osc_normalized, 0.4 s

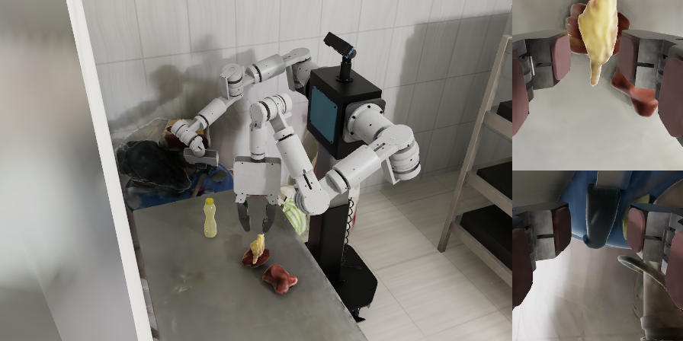R 491 -462 -92, -22 -64 -74, 90 -42 10, 59. L 498 340 160, 3 2 -100, -91 42 -1, 53. Camera 909 1477 1232, -28 -78 -56, -94 34 0

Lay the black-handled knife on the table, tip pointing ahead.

[-0.022, -0.147, -0.098, 0.003, 0.000, 0.001, -0.16, 0.000, 0.000, 0.000, 0.000, 0.000, 0.000, -0.03]
